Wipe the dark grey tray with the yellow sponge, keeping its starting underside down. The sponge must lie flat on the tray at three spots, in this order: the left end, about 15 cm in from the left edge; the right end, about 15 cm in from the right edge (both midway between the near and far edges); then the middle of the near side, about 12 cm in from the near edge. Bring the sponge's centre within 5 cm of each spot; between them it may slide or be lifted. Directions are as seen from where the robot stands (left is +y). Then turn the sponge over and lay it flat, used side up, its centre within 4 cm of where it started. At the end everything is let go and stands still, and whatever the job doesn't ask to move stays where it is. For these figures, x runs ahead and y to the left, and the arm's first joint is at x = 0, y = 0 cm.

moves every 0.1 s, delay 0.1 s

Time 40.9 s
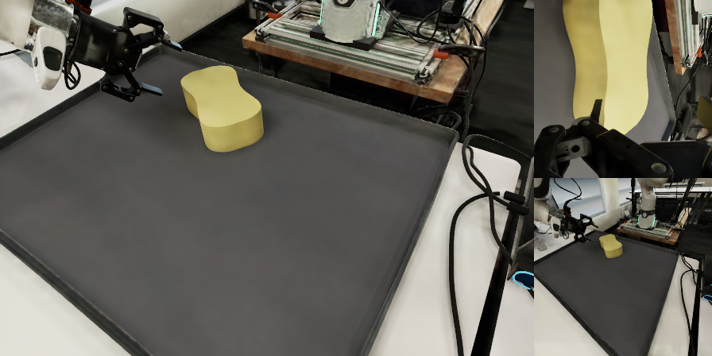C546 R453582396572561534555421527088e485491440

R502501502
hold
hold
R498502500
R498502499
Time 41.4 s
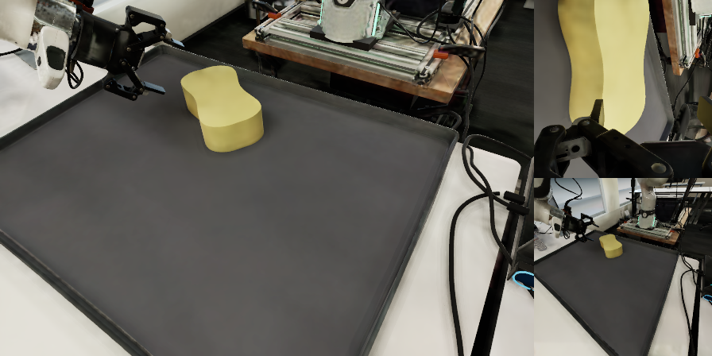C546 R454581397572560534554420526088e485490441

R498502499
R498502499
R498502499
R498502500
hold
hold
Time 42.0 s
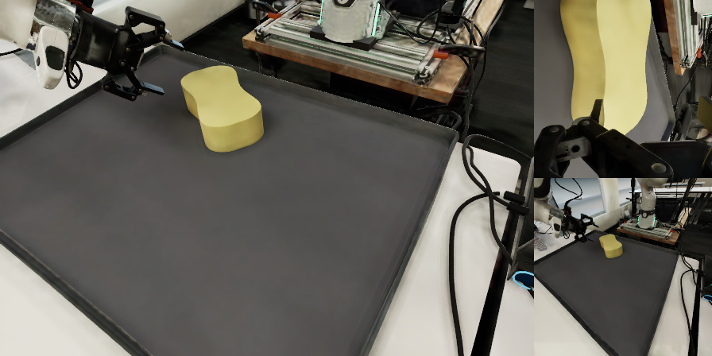C546 R454582396572561534555421526088e485490441

hold
hold
hold
hold
hold
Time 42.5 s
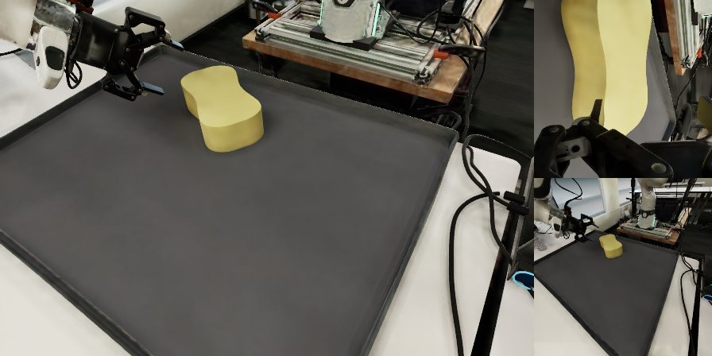C546 R454582396571561534555421526088e485490441

done
